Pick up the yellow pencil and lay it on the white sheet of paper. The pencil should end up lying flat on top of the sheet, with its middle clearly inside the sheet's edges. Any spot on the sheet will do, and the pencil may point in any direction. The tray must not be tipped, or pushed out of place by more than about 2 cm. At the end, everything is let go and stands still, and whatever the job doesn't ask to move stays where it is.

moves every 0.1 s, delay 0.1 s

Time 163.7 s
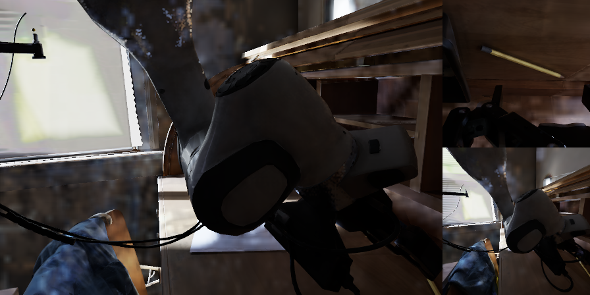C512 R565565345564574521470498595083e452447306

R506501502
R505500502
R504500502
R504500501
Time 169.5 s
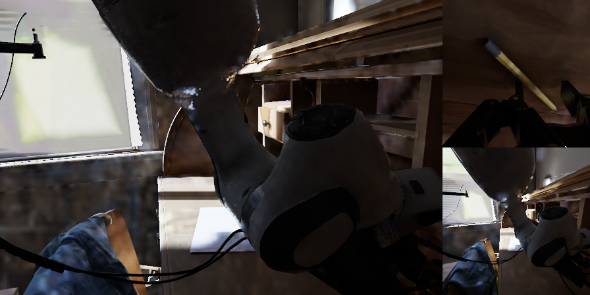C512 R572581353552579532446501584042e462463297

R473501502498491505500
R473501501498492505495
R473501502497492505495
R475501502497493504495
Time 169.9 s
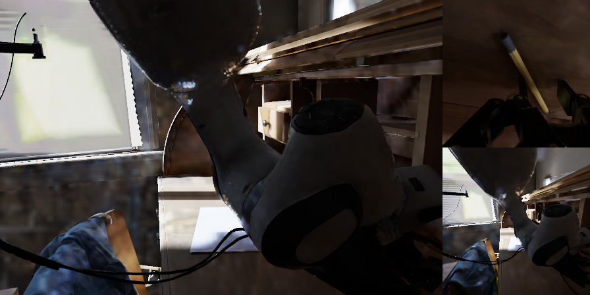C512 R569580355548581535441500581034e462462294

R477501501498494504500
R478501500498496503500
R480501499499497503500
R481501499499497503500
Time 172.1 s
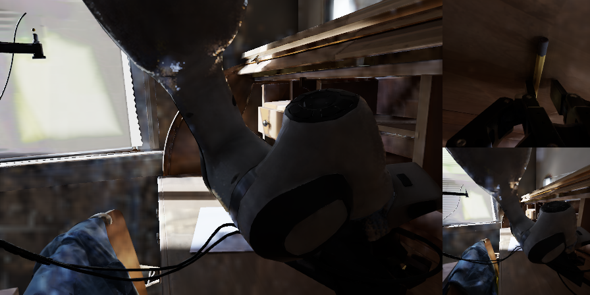C512 R563580354543583535436500577015e460459292

R501501502500500500492
R502502501500500500487
R502502501500500500492
R502502500500500500493
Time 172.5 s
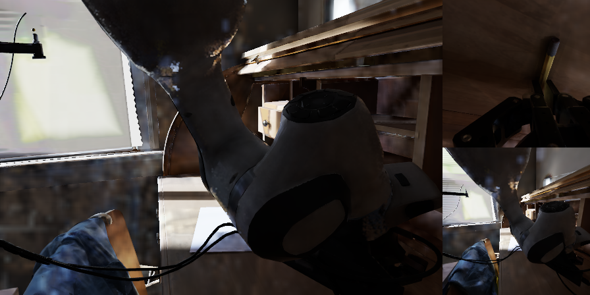C512 R563580355543583536436500577007e460458291

R502502500500500500493
R502502500
R502502500
R502502500
R502502500
R502502500
R502502500
R502502500
R502502500
R502502500
R502502500
R502502500
R501498499
R499495497
R494485494
R488475490
R476465499
R465455510
R462453524
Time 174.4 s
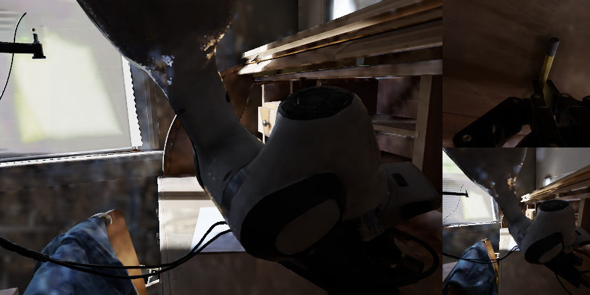C512 R559579354541584536436499577007e459456291

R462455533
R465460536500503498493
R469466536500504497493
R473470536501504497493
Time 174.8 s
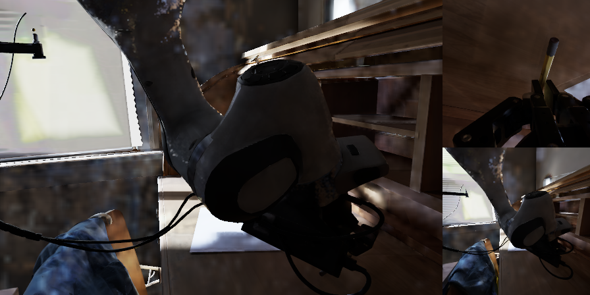C512 R547572365539585536434499575007e453447297

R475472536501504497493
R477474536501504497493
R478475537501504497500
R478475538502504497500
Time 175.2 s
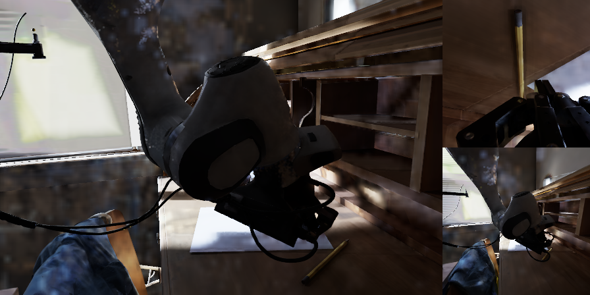C512 R539571375539585536434499575000e449443306

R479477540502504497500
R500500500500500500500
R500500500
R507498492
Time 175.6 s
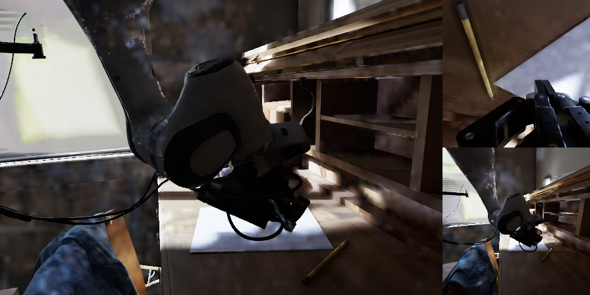C512 R533572383538586535434499575000e446442314

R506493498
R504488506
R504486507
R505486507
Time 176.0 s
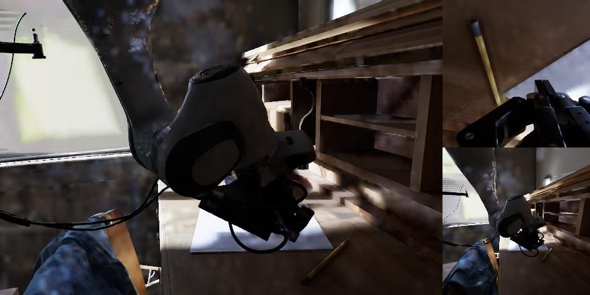C512 R533574381538586534434499575000e447443313

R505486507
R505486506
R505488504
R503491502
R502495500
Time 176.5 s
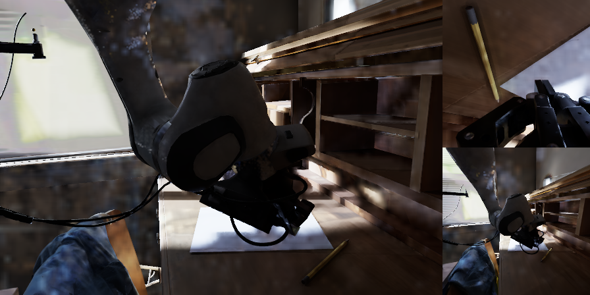C512 R534570383539585535434500575000e446442313

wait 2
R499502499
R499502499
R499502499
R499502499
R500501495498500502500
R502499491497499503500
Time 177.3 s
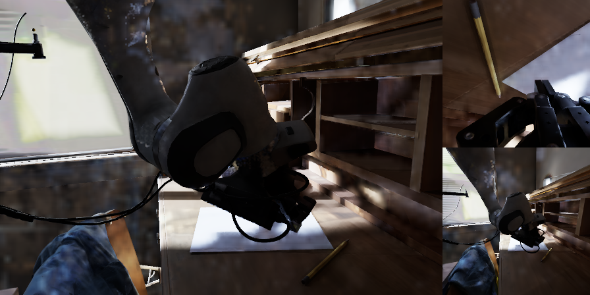C512 R534570382539585535434500575000e446442313

R508497480493498508514
R514495469489497512512
R522499465486496515522
R525504468485496515514
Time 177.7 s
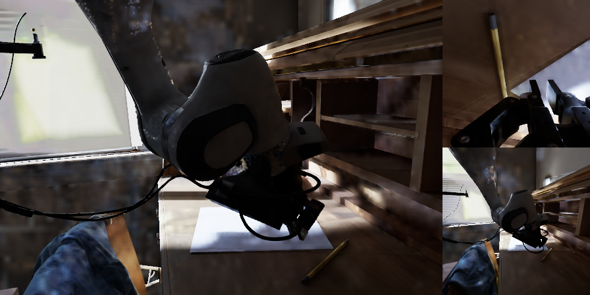C512 R536571376532590530432500574012e446441310

R520507479489496512512
R516515493493497507509
R512523501496498504505
R510527504497499503505
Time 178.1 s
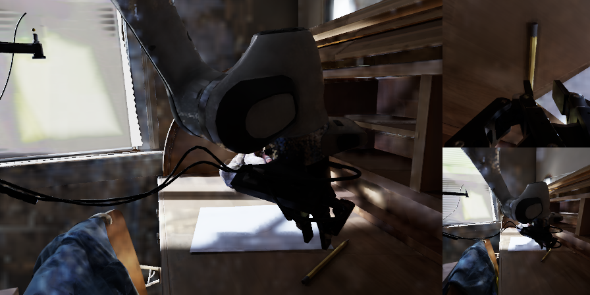C512 R541571369521595521430500571030e448442307

R509522504498500503500
R509518504
R509514504
R509512504
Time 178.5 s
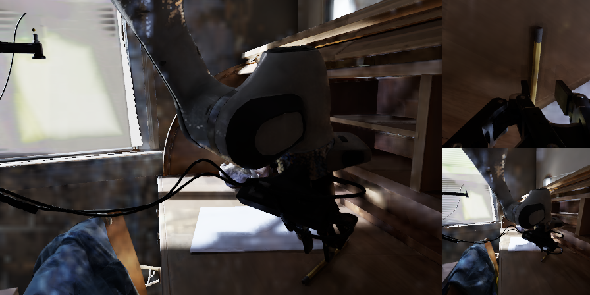C512 R542576369520596521430499571031e451446308

R508512504
R507511504
R506510503
R506509502
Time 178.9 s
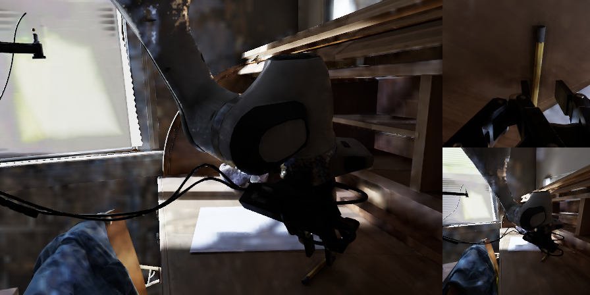C512 R542579370519596521430498571031e452448308

R506508502
R506508502
R506507502498500500492
R505507502498500500492
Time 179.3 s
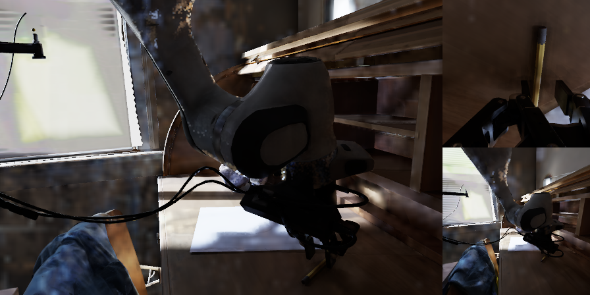C512 R542580370519596521430498571029e452448308

R505506502498500500491
R506506502
R506505502498500500494
R506505502
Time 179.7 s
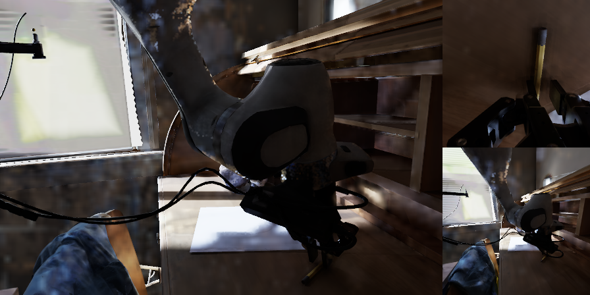C512 R542580370519596521429499571019e453449309

R504505502498500500495
R502504501
R501503500499501501495
R500503499
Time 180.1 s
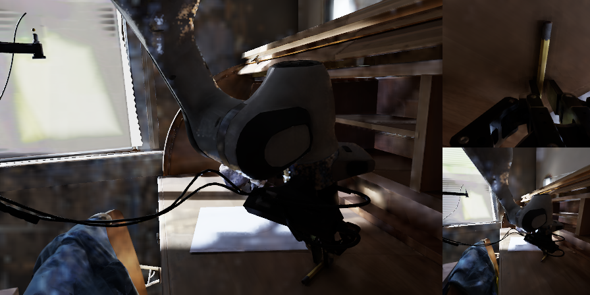C512 R544581371519596520429500570013e453450310

R499504499
R499504498
R499504499
R499504499
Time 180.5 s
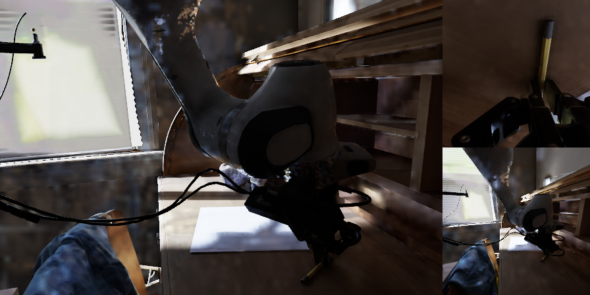C512 R544581371519596519429500571010e453450311

R499504499500500500490
R499504499500500500490
R499504498500500500492
R498504498500500500493
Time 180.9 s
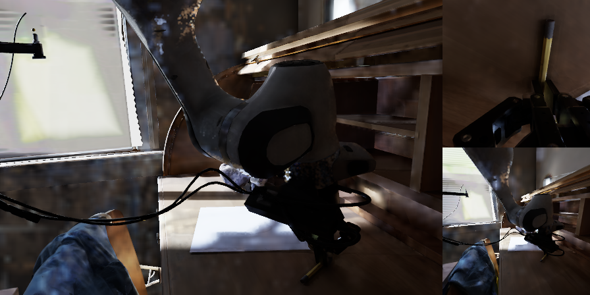C512 R544581371519596519430500571007e453449311

R498504498500500500493
R498504498
R498504498
R498504498
R498504498
R498504498
R498504498
R498504498
R498504498
R498504498
R498504498
R498501498
R497498497
R495488495
R493478494
R486469504
R479459515
R472458529
R468462538
R468469538
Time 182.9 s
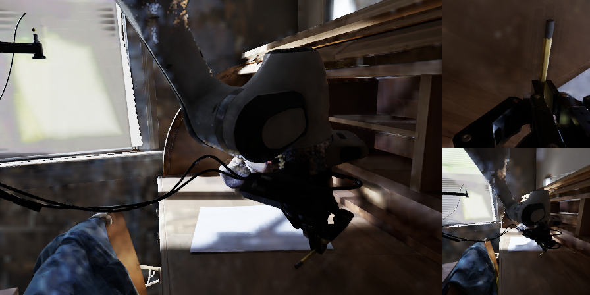C512 R541574378519596519430500571007e450447313

R469476537
R472481535
R476484531
R478488533
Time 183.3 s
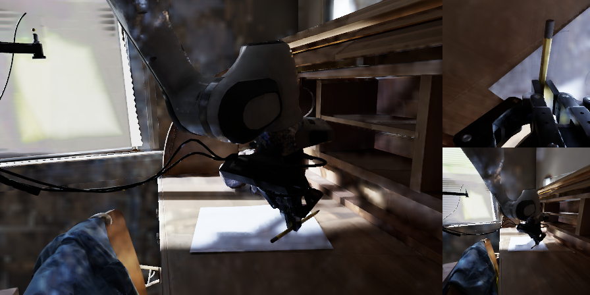C512 R533572391518596520429499571007e447445318

R481490532
R485492529
R491498523
R496504517
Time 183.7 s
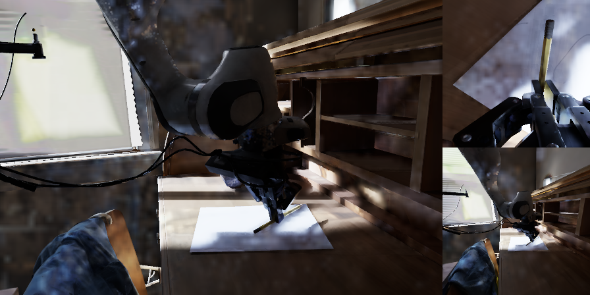C512 R527573400518596519429500571007e445446323

R499507512
R501503508
R503502507
R504499506
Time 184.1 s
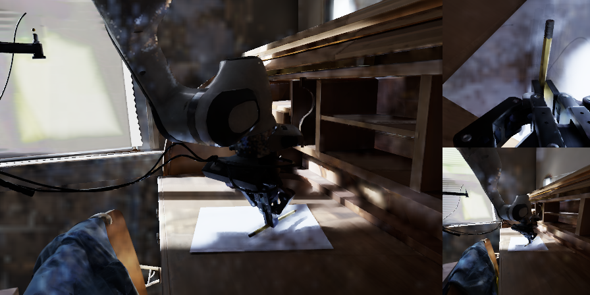C512 R526578402517597517429500571007e446448326

R504499506
R503497506502500498493
R503497506502500498493
R503497506502500498493
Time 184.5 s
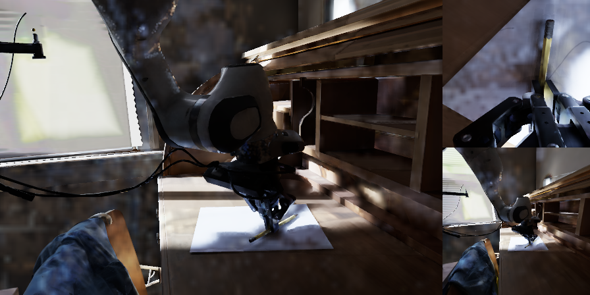C512 R526580402517597517430500571007e447449326

R502498506502500498493
R502499505502500498493
R502498505502500498493
R502498505
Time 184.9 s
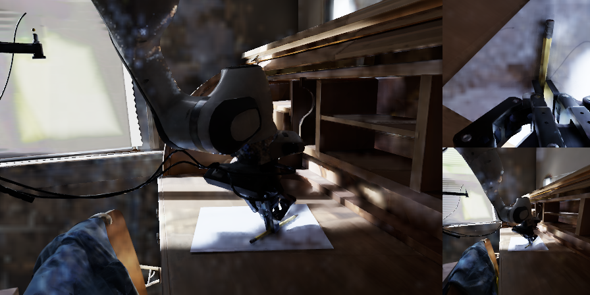C512 R527580402518597517430500571007e447450327

R501498505
R501497505
R501497504
R500498503
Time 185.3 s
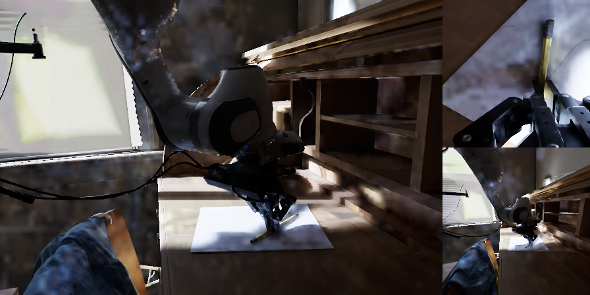C512 R527580402519597518430500571007e447450327

R500498502
R499498501
R499498501
R499498500
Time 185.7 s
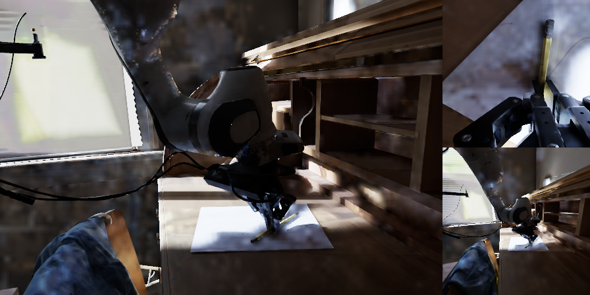C512 R527580403519596519430500571007e447450327

R499498500
R500498499
R500498499
R500498499
R500498499
R500498499
R500498499500500500514
R500497499500500500513
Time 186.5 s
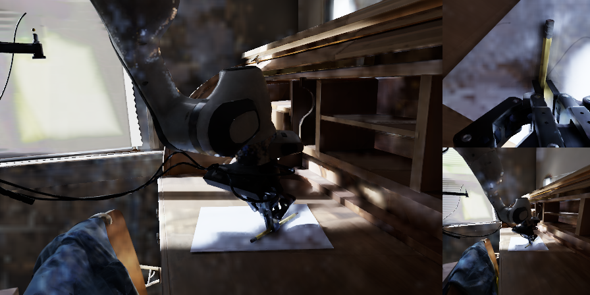C512 R527580403519596519429500571007e447450327

R500497499500500500519
R500497499500500500510
R499494498500500500505
R498491497
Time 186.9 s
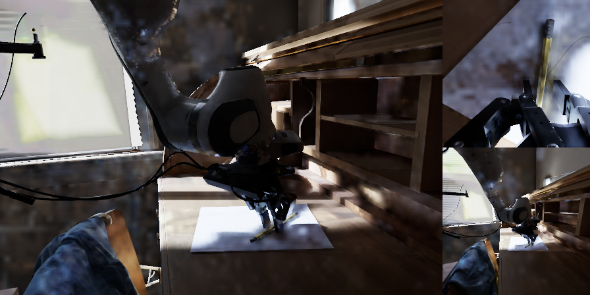C512 R527580403519596519429500571026e447450327

R496483495500500500513
R492476493500500501513
R486465489500500501530
R480457485500500502522
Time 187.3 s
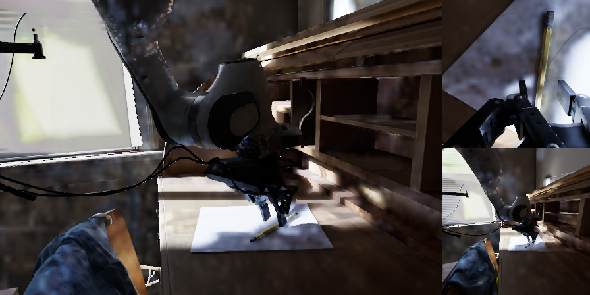C512 R528576404521596520430501571039e445448326

R473451482499500503532
R468449480499500503523
R467455481499499503523
R468462482499499503514
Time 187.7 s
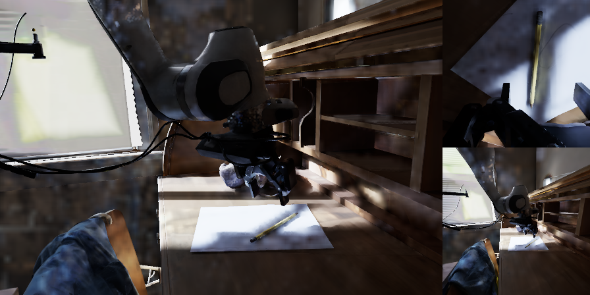C512 R524560401522595520430501572077e438438321

R473474485499499503506
R478483487499498503500
R483492490499498503500
R487498493499498503500
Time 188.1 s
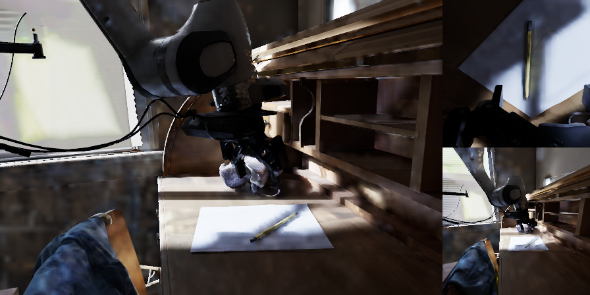C512 R520553398522596520431501572083e433432318

R490500495499498503500
R492501496499498503500
R493500497500498502500
R493499497500498502500
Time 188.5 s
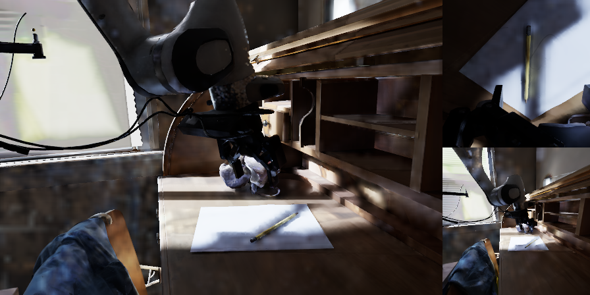C512 R518553397521596519431501572083e432431317

R494499498
R496499498
R497499499
hold
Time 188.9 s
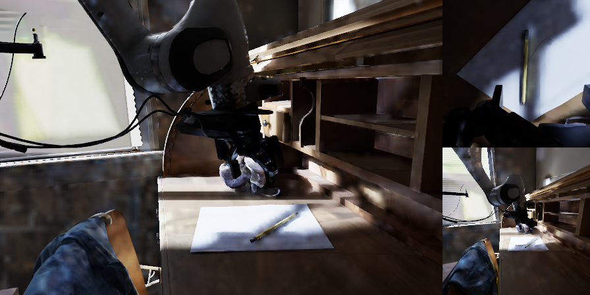C512 R517553397519596519430500571083e431431317

hold
hold
hold
hold
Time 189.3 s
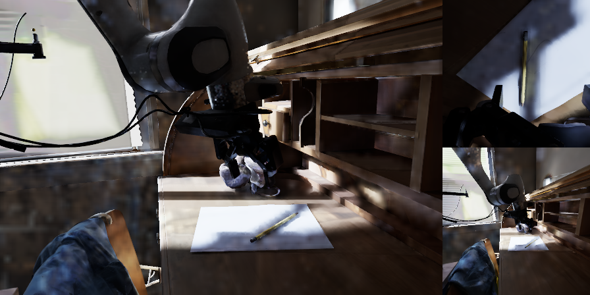C512 R516553397519596519430500571083e431430317

hold
hold
hold
hold
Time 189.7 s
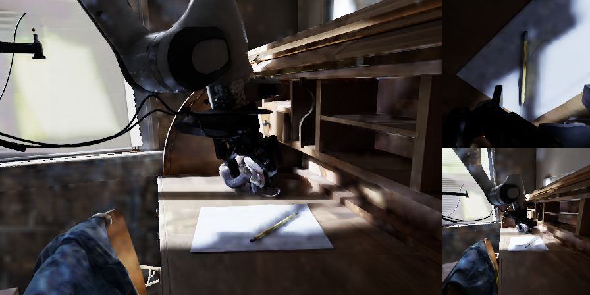C512 R516553397519596519430500571083e431430317

hold
hold
hold
hold
